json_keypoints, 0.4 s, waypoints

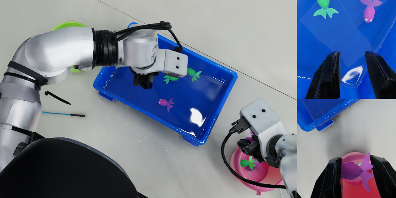R 262 -202 136, 16 28 -95, 84 -55 -2, 36. L 302 49 90, -7 -13 -99, -94 -32 10, 32. Camera 111 -44 744, 22 11 -97, 44 -90 0
{"right": {"points": [243.4, -235.7, 249.5, 238.8, -186.8, 136.5, 285.4, -217.5, 135.1]}, "left": {"points": [309.7, 64.9, 208.3, 277.4, 41.2, 92.3, 326.3, 57.5, 86.9]}}

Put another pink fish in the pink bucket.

{"right": {"points": [233.9, -269.2, 246.9, 222.3, -228.4, 131.8, 266.8, -253.0, 129.9]}, "left": {"points": [303.6, 30.6, 197.4, 268.2, 7.8, 82.0, 319.1, 19.2, 76.1]}}
